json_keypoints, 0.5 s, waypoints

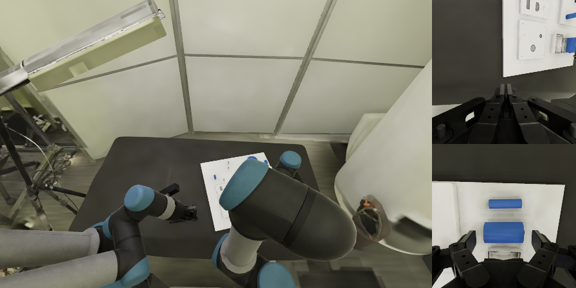R 384 -356 49, 0 0 -100, -97 -25 0, 76. L 232 18 153, 12 -52 -85, 19 -83 53, 1. Camera -89 -55 959, 66 -2 -75, -1 -100 2
{"right": {"points": [383.6, -356.8, 168.6, 430.3, -344.6, 48.7, 337.2, -368.2, 48.5]}, "left": {"points": [217.3, 80.0, 254.7, 233.9, 9.3, 158.6, 229.9, 26.6, 147.4]}}

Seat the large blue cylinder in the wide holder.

{"right": {"points": [383.8, -356.5, 167.5, 411.1, -349.3, 47.5, 356.8, -363.0, 47.4]}, "left": {"points": [217.1, 80.1, 253.7, 233.6, 9.7, 157.4, 229.8, 26.2, 146.8]}}
